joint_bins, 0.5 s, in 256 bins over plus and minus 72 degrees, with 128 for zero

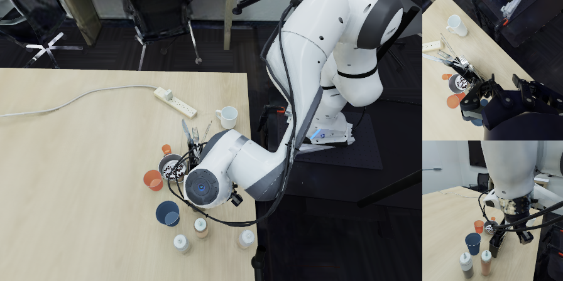R joints 22 23 30 -105 -16 102 7, 368 384 232, -17 -34 -92, -78 62 -9, 53. Camera 390 642 982, 6 -49 -87, -99 -12 0

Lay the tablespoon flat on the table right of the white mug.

139 160 120 168 104 85 99 122
